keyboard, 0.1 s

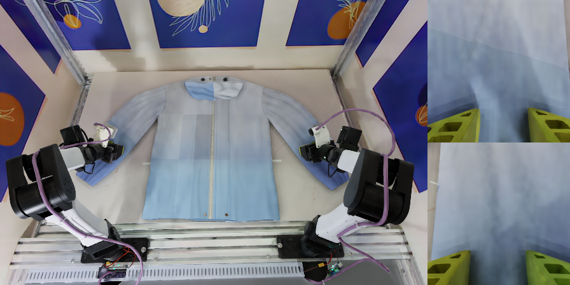R 353 833 474, -25 71 66, 93 -1 37, 39. L -385 835 481, 27 71 65, 92 1 -39, 34. Camera 857, -1 86 51, 100 1 0

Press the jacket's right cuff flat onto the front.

R> x3 L> x34
